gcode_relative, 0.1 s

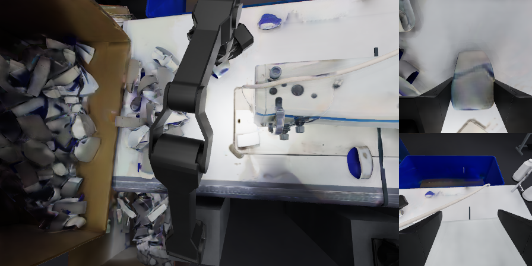R 357 -230 311, 78 1 -63, 0 -100 -2, 86. L 483 172 29, 16 14 -98, 60 -80 -2, 50. Camera 188 111 588, 16 19 -97, 3 -98 -18

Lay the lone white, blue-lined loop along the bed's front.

T2 G91 G1 X-3.0 Y-2.4 Z10.8 A0.0 B0.3 C0.0 S46.7
